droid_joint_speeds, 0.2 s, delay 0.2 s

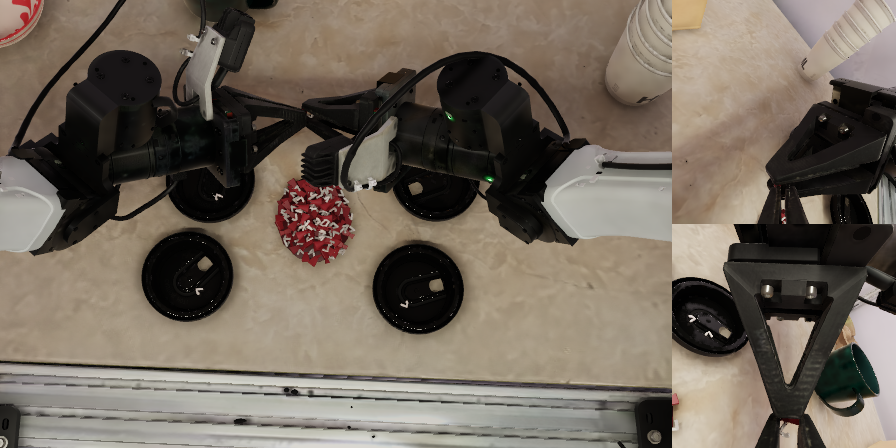R joints 46 114 50 43 -22 -57, 304 10 83, 33 88 -34, 71 1 70, 13. L joints -41 106 43 41 27 -30, 297 35 92, 31 -89 -35, -63 -46 63, 5. Camera 1 6 860, 24 -2 -97, -1 -100 1

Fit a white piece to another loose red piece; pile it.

[0.00, 0.01, 0.00, 0.02, 0.00, 0.00, 0.90, 0.02, -0.01, 0.02, -0.06, 0.06, 0.00, 0.81]
